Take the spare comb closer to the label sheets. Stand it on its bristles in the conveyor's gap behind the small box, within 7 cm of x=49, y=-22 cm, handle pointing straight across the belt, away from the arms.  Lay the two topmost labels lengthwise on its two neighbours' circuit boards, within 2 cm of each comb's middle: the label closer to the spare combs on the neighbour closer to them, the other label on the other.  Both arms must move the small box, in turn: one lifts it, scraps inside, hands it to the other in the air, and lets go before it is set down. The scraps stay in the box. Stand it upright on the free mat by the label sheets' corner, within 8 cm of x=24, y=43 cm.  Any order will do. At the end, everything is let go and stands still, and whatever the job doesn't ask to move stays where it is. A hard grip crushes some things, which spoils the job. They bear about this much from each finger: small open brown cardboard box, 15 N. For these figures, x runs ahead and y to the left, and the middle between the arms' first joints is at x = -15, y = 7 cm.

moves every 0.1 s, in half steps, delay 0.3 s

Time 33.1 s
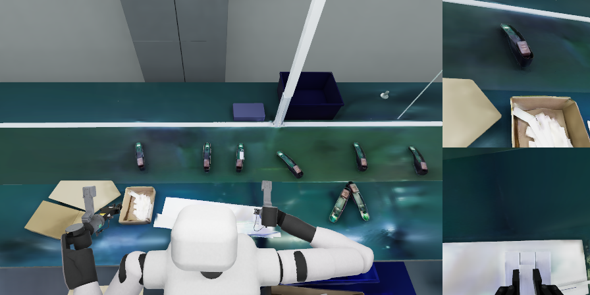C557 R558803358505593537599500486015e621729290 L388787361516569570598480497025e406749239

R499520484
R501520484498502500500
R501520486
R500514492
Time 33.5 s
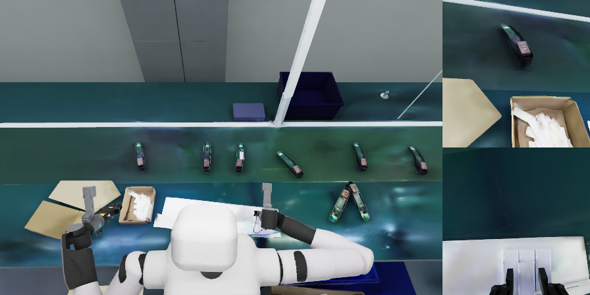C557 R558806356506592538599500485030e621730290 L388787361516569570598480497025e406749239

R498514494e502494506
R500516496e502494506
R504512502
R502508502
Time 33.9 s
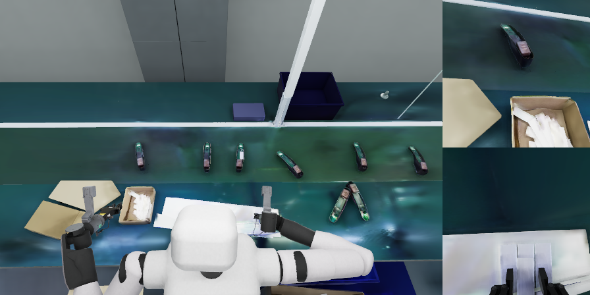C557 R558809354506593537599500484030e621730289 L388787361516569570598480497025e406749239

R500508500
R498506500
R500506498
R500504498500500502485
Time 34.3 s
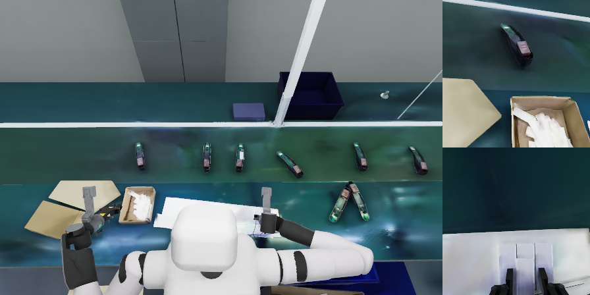C557 R558811354506593537599499484030e621730290 L388787361516569570598480497025e406749239

R500504498500500502485
R502502498500500500490
hold
hold
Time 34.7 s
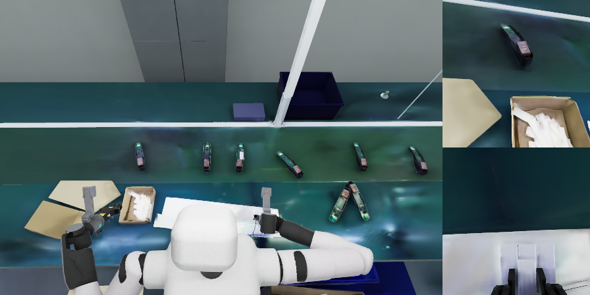C557 R558812354505593537599500485022e621730290 L388787361516569570598480497025e406749239

hold
R500492502500500500507
R500484504
R498478508
R499474512
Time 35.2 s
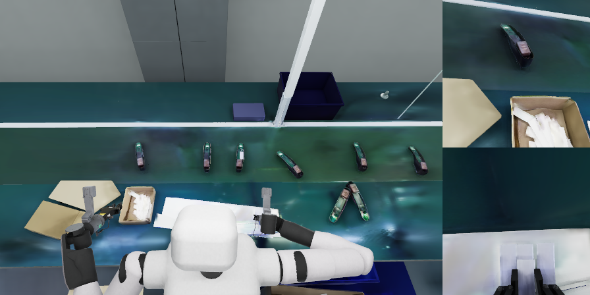C557 R558812353506593537599500484018e621729290 L388787361516569570598480497025e406749239

R499474512
R499474512
R498482508e503488512
R498490506e501492510
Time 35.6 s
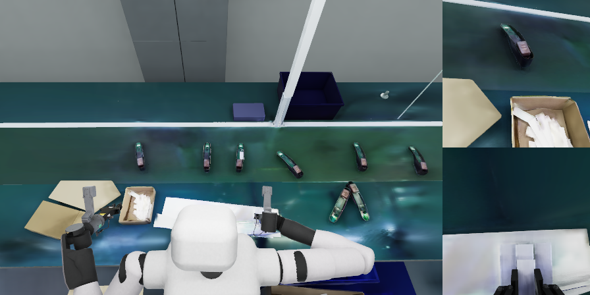C557 R558809354506593537599500484018e622728290 L388787361516569570598480497025e406749239

R498494504
R496496502
R496496502
R496496502
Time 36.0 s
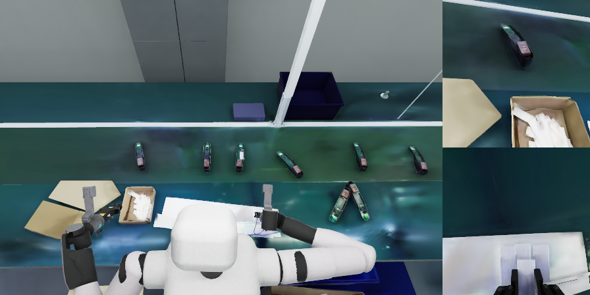C557 R559806355506593537599500484018e622727291 L388787361516569570598480497025e406749239

R496498502
R498498502
hold
R498498506e498504502
R499500520504500500500e498506504
R500500540510498501500e496506506
R499500560514496503500e496506508
R502496576516494503500e495508510
R503492592520494503500e495510512
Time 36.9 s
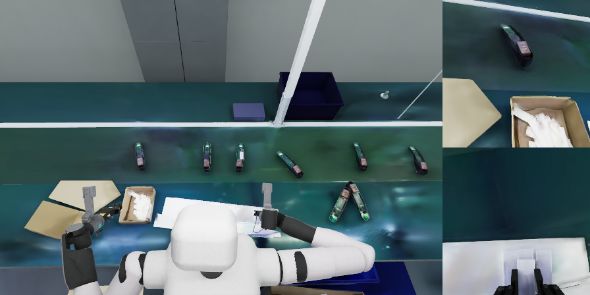C557 R558805358505592540599501485018e622727292 L388787361516569570598480497025e406749239

R506488606524492505500e493510516
R508484612526488503500e493510518
R513482617526486501500e491512521
R513478619526484499500e488514527
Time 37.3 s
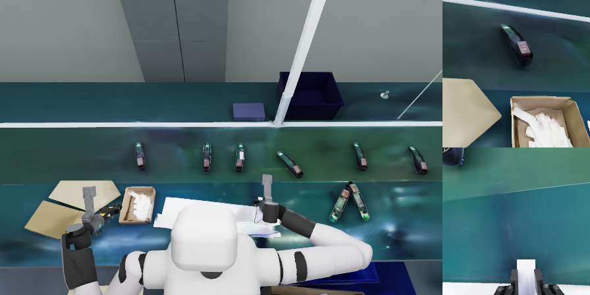C557 R557804375500585552599506491018e621729294 L388787361516569570598480497025e406749239

R517474619526484497500e488512529
R519472617524482495500e486510531
R522474611520480493500e486510533
R526476605516478491500e484508535
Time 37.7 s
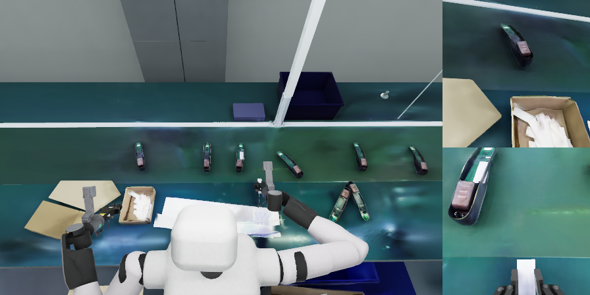C557 R559799399492573567600507505018e619731298 L388787361516569570598480497025e406749239

R532480598513478489500e482506537
R537484588509478487500e482504539
R540490576503480486500e482500539
R544494568499482486500e480498541
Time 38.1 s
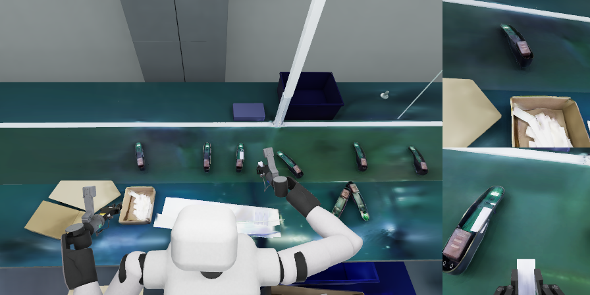C557 R562794421483564575597500522018e616733305 L388787361516569570598480497025e406749239

R547498557497482486500e480496541
R555502547491486484500e480494539
R558506535487488485500e478492539
R558504527485490489500e478490539
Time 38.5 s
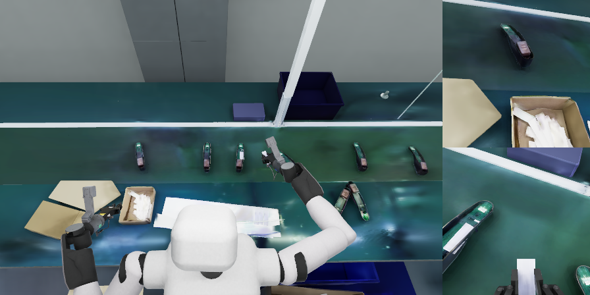C557 R569792435477565572592490538018e612733313 L388787361516569570598480497025e406749239

R561508517481492489500e480486537
R561506509479496491500e480484537
R556502501478498493500e480484535
R554500493478500495500e482484531
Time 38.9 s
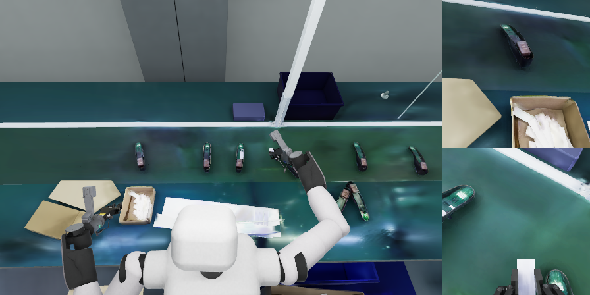C557 R581794440477574563586486549018e608731320 L388787361516569570598480497025e406749239

R547498489480502497500e484484527
R543498486480502497500e485484525
R537498484482502499500e485484523
R529494484484504501500e487486519
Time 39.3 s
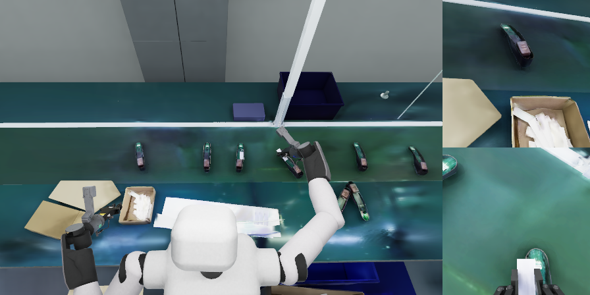C557 R592795439479585549584490553018e604728327 L388787361516569570598480497025e406749239

R525496483486506501500e489488515
R517494487488504501500e491490513
R516496491492502500500e493492510
R508498496e494494506
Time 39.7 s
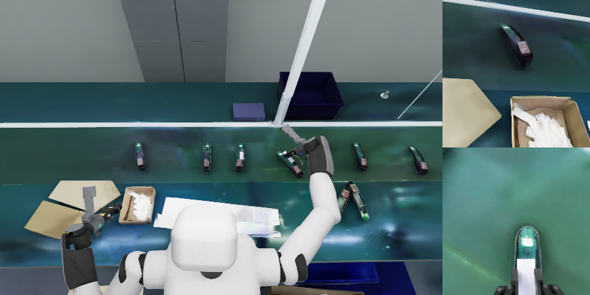C557 R598795435480590538585497553018e602725331 L388787361516569570598480497025e406749239

R504502498e498498502
R504502498
hold
hold
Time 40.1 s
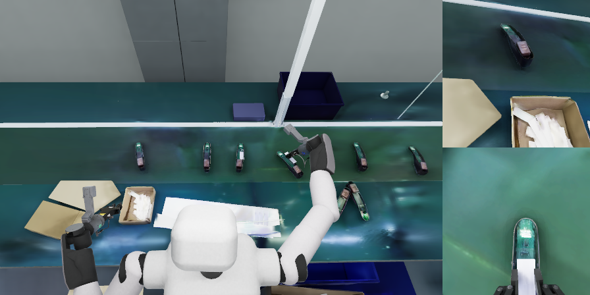C557 R600794434480592534585500552018e601724332 L388787361516569570598480497025e406749239

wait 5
R500508500498500498500
R502516500496502496500
R500520500498500494500
R500518502498500494500
R500522498
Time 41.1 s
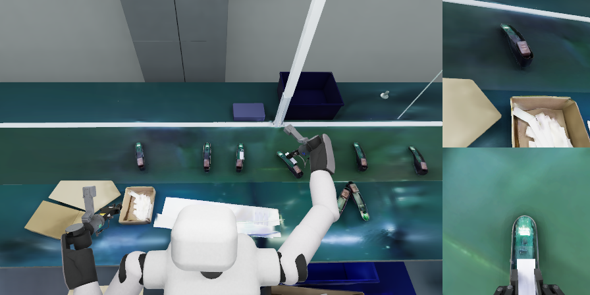C557 R601796433481592533586499551018e600724333 L388787361516569570598480497025e406749239

R498522500498500496500
R500520500
R496516498
R498510498500500500514
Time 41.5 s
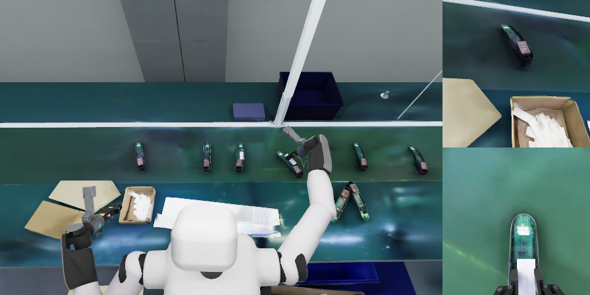C557 R602799433484593532586497551018e598725334 L388787361516569570598480497025e406749239

R498506500500500500513
R498502500500500500508
hold
hold
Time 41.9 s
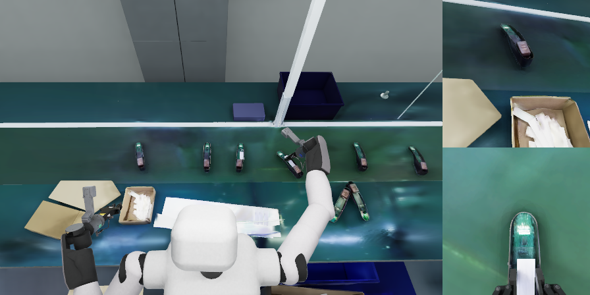C557 R602802433485594531586497551026e598726334 L388787361516569570598480497025e406749239

hold
R500490500
R500482500
R502476500500500500524
R502476498500498500524
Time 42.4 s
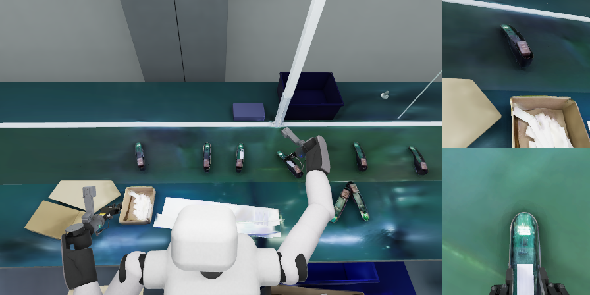C557 R601802433485594531586497551031e598726334 L388787361516569570598480497025e406749239

R504478498500498500515
R504480498
R504478496
R504478496
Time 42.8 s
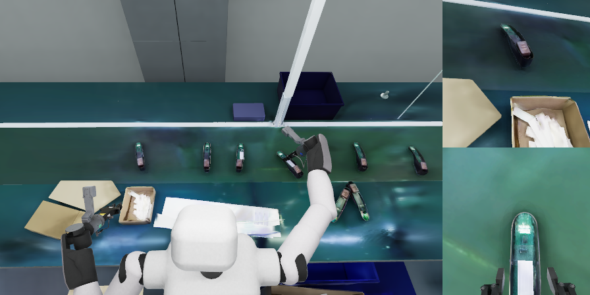C557 R601798433485594531586497551053e599724334 L388787361516569570598480497025e406749239

R504486498
R502494500
hold
hold
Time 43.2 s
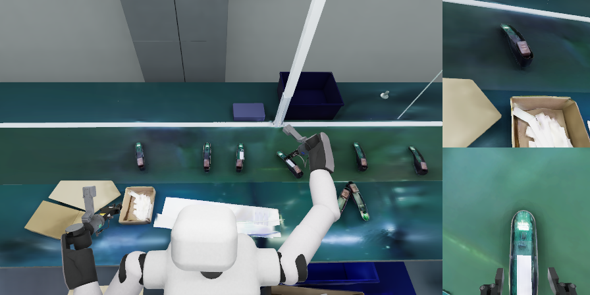C557 R602794432485594531586497551054e601723333 L388787361516569570598480497025e406749239

R502496500e502498498
R508492502500502498500e506492498
R518484501502506496500e510486495
R530478500502508496500e516478493
R540474498502510496500e518470493
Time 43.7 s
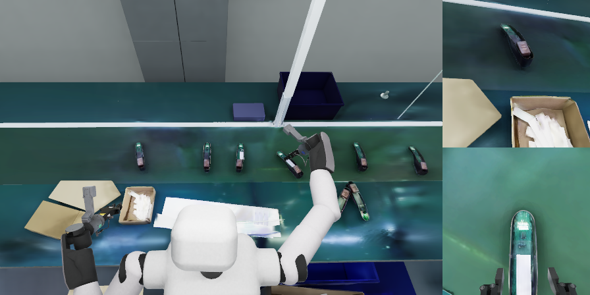C557 R602794432485594531586497551054e601722332 L388787361516569570598480497025e406749239

R554470493500514492500e520466491
R563468486500516492500e521462487
R569470480500518492500e525458483
R580474469498522492500e527456478
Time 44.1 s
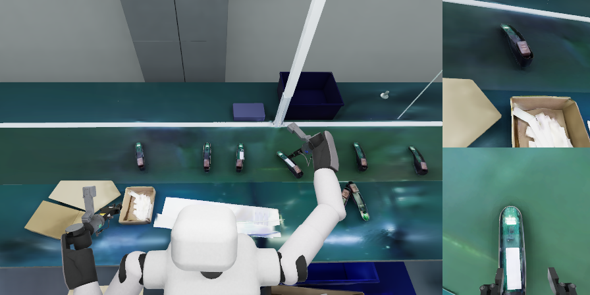C557 R608790431489594532589495545054e604718331 L388787361516569570598480497025e406749239

R588476457496524494500e527456476
R593480447494526494500e526458472
R598486434492530494500e526460468
R594494425490532497500e524464467
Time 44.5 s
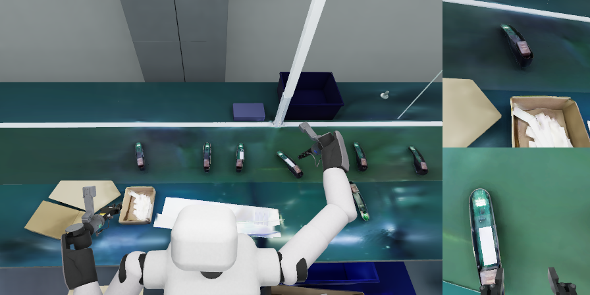C557 R622785426497595532594492532054e609710327 L388787361516569570598480497025e406749239

R593500413488534499500e524466463
R587506405488534501500e524472461
R580510399488534503500e524476459
R568516398486534505500e520480461
